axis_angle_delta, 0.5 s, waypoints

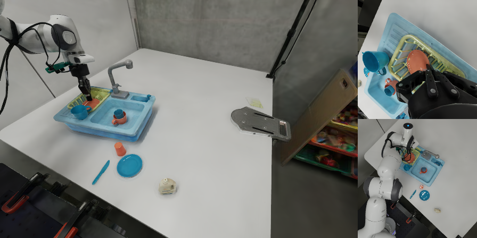R 588 299 94, -25 -17 -95, 69 66 -30, 5. Camera 203 -357 563, 65 27 -71, 40 -92 1

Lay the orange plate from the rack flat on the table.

position: 0.8 0.6 7.6; rotation: -0.75 0.58 0.31 0.4; gripper: 0.0
